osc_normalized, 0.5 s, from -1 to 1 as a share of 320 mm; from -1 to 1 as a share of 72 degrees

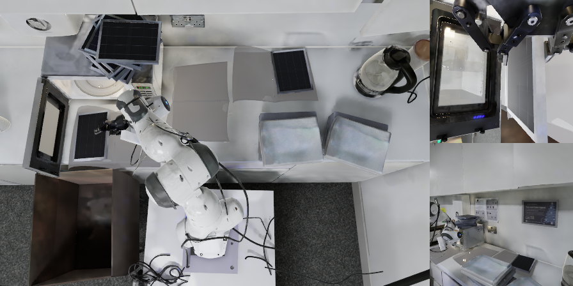R 360 476 74, -26 86 -45, 3 -46 -89, 50. Camera -14 3 1410, 25 -1 -97, 3 -100 2

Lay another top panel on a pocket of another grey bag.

[0.002, -0.121, 0.020, 0.000, 0.002, -0.001, -0.15]
